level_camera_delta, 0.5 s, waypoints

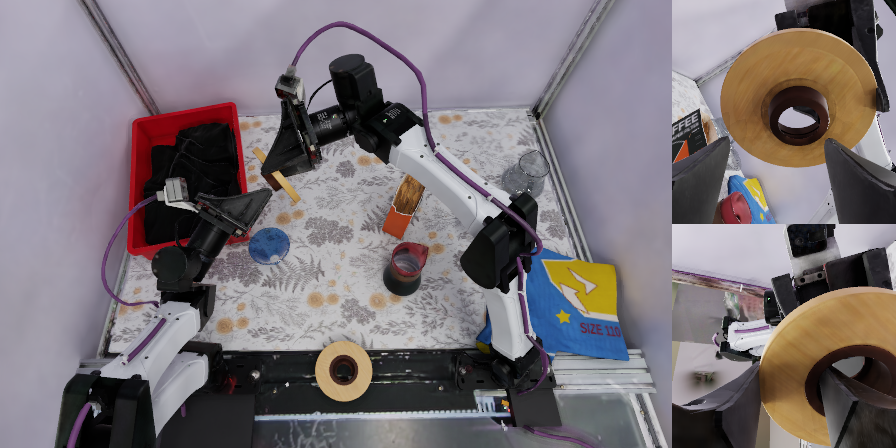R -123 524 391, -94 12 -31, 0 93 36, 43. L -146 587 383, 54 -35 77, 17 -85 -50, 71. Camera 892, -2 88 48, 100 2 0

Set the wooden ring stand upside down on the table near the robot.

R501499500500501500457 L508482511505496500499
